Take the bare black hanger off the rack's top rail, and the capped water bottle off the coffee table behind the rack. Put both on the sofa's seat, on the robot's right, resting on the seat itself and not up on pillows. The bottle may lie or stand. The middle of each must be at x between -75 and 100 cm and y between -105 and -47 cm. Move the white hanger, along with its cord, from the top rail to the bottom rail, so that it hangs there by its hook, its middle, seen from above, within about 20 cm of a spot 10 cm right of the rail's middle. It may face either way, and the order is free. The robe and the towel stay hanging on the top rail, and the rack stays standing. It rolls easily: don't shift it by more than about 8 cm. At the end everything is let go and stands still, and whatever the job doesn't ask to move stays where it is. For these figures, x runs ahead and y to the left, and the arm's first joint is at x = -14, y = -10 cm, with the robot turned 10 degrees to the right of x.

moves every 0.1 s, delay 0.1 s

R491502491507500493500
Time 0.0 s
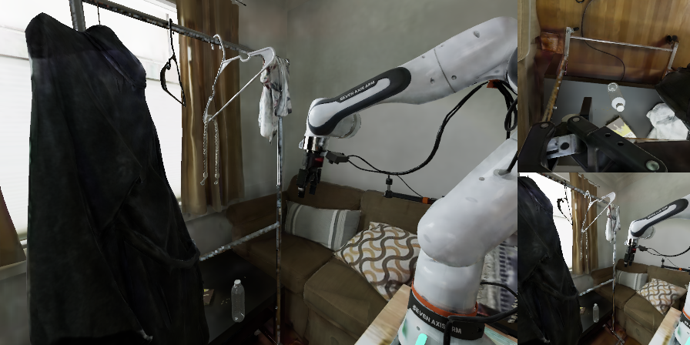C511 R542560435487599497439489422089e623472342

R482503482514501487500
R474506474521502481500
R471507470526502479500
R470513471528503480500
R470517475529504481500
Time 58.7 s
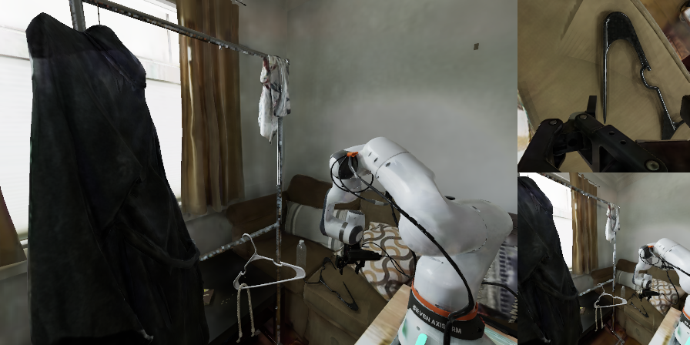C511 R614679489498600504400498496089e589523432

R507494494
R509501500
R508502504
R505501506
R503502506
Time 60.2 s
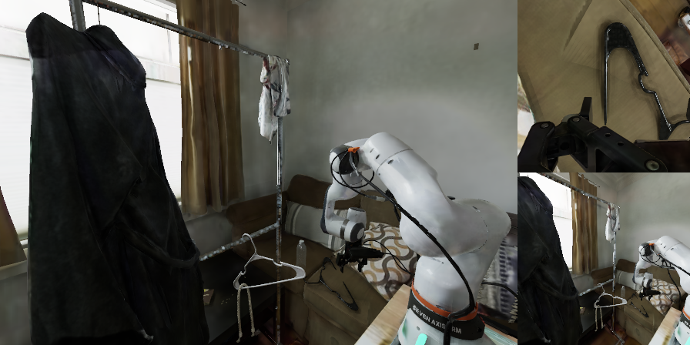C511 R616678487500600503400500496089e588519430

hold
hold
hold
hold
hold
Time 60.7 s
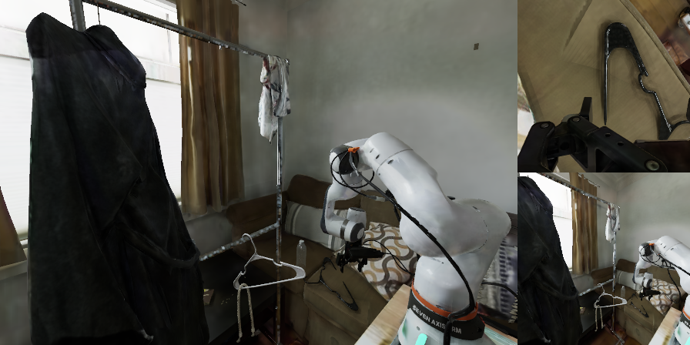C511 R616678487500600503400500496089e588519430

hold
hold
hold
hold
hold
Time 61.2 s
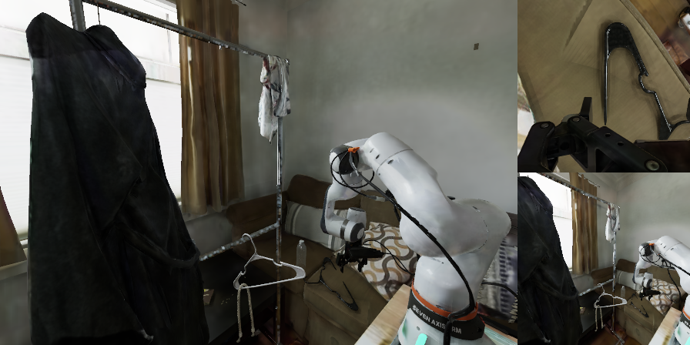C511 R616678487500600503400500496089e588519430

done
